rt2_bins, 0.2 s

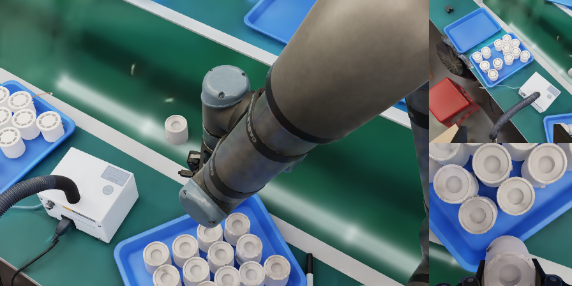R 442 -128 112, -1 0 -100, 49 87 0, 51. L 371 301 627, 47 3 -88, 1 -100 -3, 87. Camera -74 65 1057, 54 -18 -82, -32 -95 0

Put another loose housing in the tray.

0 126 127 120 128 128 128 154 128 128 128 128 128 128 1
